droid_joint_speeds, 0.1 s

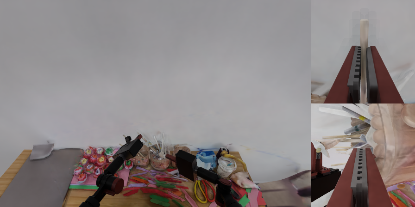R joints 115 -101 -70 -35 76 52 -30, 566 -62 108, 61 76 -25, -16 -19 -97, 0. L joints -91 -110 110 -72 4 1 -28, 647 96 176, 89 -42 -17, -20 -71 68, 4. Torso joints 661. Base. Camera 103 -1 829, 79 0 -61, -1 -100 -1

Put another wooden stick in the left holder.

[0.00, 0.00, 0.00, 0.00, 0.00, 0.00, 0.00, 1.00, 0.14, 0.05, -0.04, -0.54, 0.06, 0.14, -0.03, 1.00, 0.000, 0.000, 0.000, 0.00]
